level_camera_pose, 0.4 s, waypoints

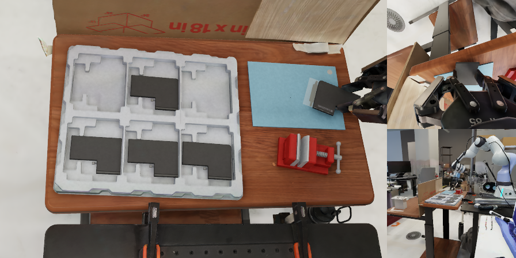R 446 829 451, -50 86 14, -32 -3 -95, 44. Camera 851, 15 91 40, 99 -16 0
R612707363450586514468497405044

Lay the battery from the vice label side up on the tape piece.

R612708364450585516469500405004
